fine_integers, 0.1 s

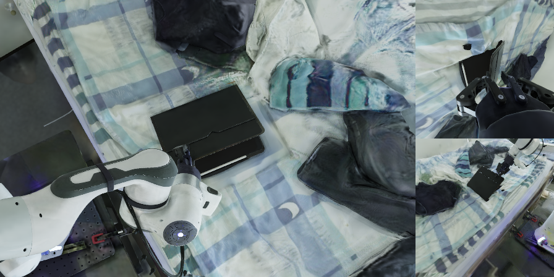R 499 -35 118, 28 53 -80, 7 82 57, 37. Camera 460 -222 1353, 8 16 -98, 89 -46 0
49887,-3517,11844,2232,27583,8541,3660

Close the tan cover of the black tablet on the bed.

49578,-5383,8321,2315,26994,9850,3683
